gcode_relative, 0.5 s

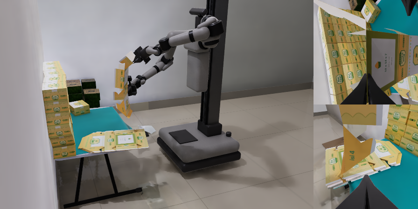R 521 -117 198, 55 81 -20, 83 -56 -2, 0. L 517 64 467, 50 -64 -58, -55 28 -79, 1. Base. Camera 1044 1726 824, -36 -87 -34, -93 38 0

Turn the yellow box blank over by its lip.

T1 G91 G1 X-14.3 Y6.9 Z-24.6 A12.1 B12.5 C1.5 S24.0
T2 G91 G1 X0.0 Y0.0 Z0.0 A0.0 B0.0 C0.0 S0.0
M100 (base) 0.0 0.0 -0.1
